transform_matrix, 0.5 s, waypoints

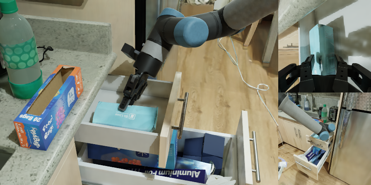R 659 -152 -68, 20 68 -71, 11 -73 -67, 42. Camera 327 478 511, 34 -73 -60, -91 -42 0
matrix: 0.973 0.106 0.204 0.659 -0.062 -0.735 0.675 -0.152 0.221 -0.670 -0.709 -0.068; gripper: 0.042

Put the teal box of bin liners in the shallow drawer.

matrix: 0.966 0.119 0.230 0.656 -0.078 -0.713 0.697 -0.153 0.247 -0.691 -0.679 -0.075; gripper: 0.002
